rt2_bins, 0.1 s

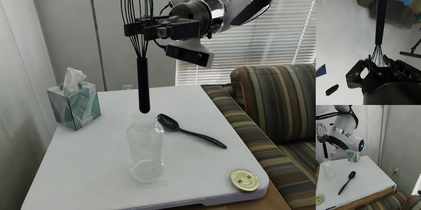R 632 229 356, -5 100 0, -100 -5 1, 49. Camera 316 465 432, 65 -57 -51, -67 -74 -1

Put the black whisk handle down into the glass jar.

0 128 128 117 128 127 128 225
